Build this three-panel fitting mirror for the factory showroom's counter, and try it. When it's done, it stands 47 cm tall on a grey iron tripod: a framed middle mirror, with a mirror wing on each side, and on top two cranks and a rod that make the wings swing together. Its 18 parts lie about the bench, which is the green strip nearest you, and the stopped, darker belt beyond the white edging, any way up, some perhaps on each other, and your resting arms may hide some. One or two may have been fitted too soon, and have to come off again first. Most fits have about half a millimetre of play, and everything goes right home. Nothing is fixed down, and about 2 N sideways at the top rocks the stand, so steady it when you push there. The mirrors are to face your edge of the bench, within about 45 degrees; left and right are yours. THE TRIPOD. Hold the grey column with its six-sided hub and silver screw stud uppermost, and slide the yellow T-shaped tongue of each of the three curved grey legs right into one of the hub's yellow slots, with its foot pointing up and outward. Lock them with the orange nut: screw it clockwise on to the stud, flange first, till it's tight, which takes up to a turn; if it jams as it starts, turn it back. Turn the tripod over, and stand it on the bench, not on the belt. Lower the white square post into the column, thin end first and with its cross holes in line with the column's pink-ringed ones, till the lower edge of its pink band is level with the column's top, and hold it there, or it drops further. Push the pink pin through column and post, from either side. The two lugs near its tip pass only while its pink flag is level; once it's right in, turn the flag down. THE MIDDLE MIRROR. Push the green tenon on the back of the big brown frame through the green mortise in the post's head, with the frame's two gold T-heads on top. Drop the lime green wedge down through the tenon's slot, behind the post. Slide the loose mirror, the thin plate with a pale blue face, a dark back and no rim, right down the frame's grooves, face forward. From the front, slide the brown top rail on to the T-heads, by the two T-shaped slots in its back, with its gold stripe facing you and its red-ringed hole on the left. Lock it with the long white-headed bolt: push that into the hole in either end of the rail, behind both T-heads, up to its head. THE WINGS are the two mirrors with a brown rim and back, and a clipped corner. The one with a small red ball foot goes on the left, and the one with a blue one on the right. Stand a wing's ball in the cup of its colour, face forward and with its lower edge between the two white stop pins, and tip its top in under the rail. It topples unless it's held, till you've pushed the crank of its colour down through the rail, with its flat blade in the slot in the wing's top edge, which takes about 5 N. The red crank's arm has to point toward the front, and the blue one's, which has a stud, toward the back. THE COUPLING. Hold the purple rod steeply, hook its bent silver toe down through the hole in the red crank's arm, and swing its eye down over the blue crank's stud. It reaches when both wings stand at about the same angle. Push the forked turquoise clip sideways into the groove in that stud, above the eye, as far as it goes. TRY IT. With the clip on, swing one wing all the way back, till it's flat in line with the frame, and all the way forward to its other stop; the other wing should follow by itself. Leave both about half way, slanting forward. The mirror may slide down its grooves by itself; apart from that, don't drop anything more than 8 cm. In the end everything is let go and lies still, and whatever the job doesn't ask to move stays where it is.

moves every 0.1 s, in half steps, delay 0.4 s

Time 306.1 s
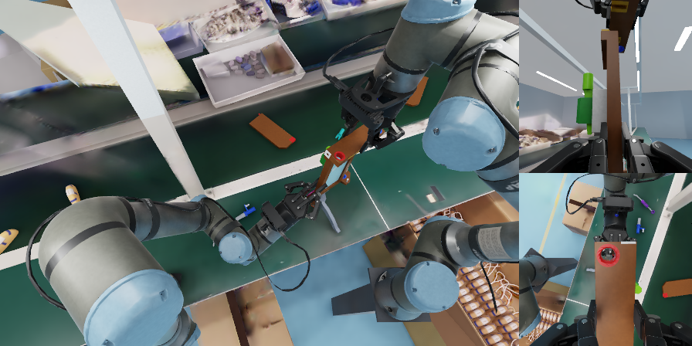C562 R551645342494600496439500579044 L541686342573458553559499419018

hold
hold
R500502500
R498504501
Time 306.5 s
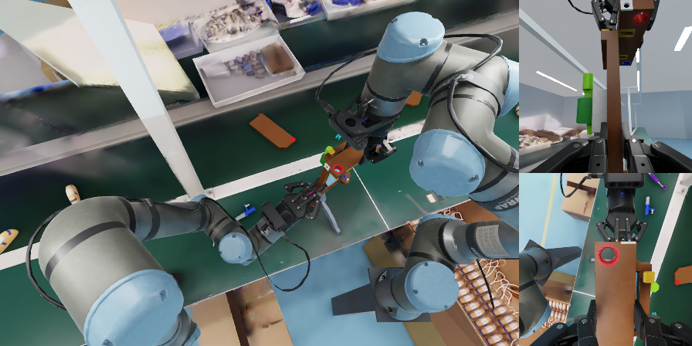C562 R552650341500600498441501581044 L541686342573458553559499419018

R498504501501500502490
R498504504
R500504503
R500504503
R500504503
R498504504
R498504504
R496506505
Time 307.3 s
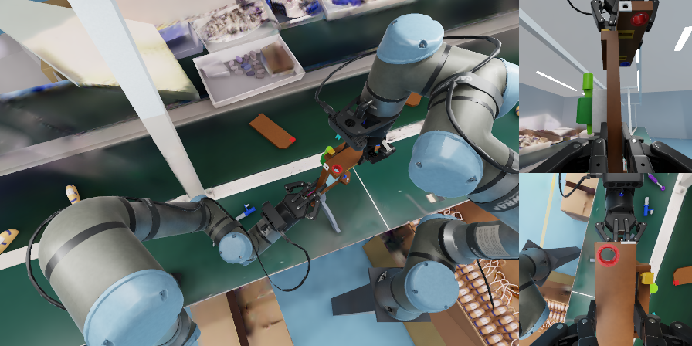C562 R552651341499600499441501581044 L541686342573458553559499419018

R498504504
hold
hold
hold
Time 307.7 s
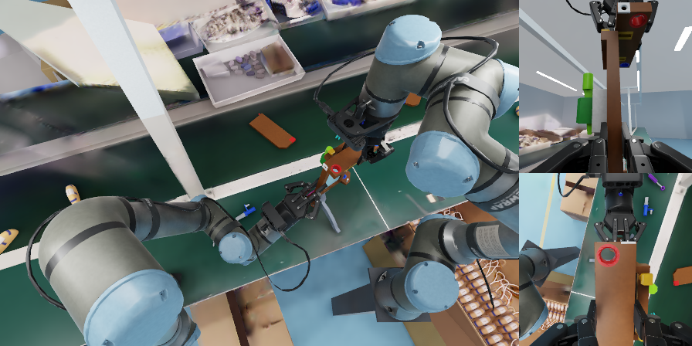C562 R552652342499600499441501581044 L541686342573458553559499419018

hold
R500500500502500499490
hold
R498500504
R496500508
R492500513
R489500513
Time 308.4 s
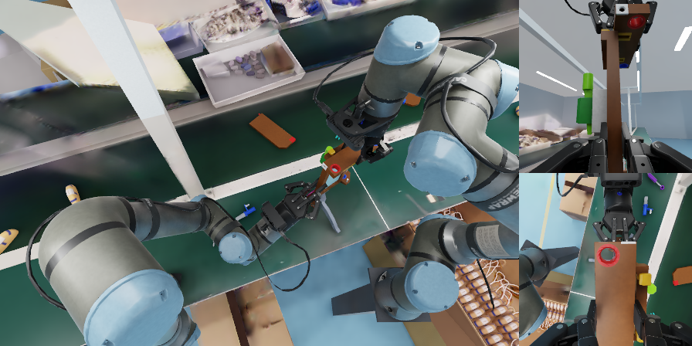C562 R551652342499600499441500581044 L541686342573458553559499419018

R493500508
R493500508
R494500509
R493500510
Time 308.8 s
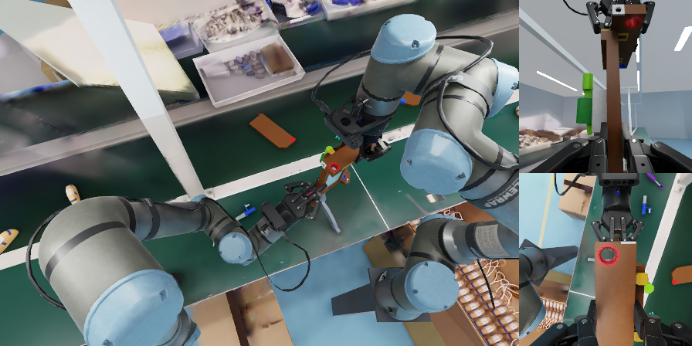C562 R550652344500600499441500581044 L541686342573458554559499419018

R493500508
R493500508
R493500508
R494500509
